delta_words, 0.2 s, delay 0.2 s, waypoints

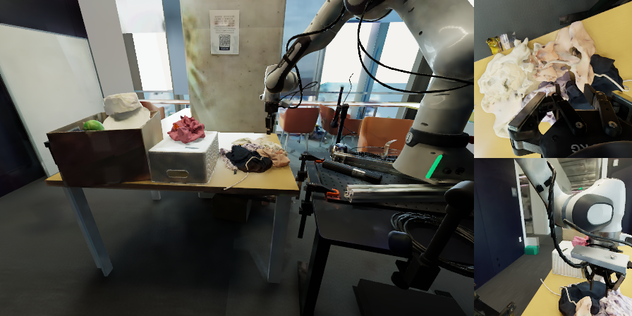R 190 301 1059, 1 100 -2, -38 -1 -92, 48. Camera 482, 0 40 92, 100 0 0

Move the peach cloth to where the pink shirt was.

R right 19 down 18 away 48 tipaway 1 ccw 1 tipleft 1 open 1
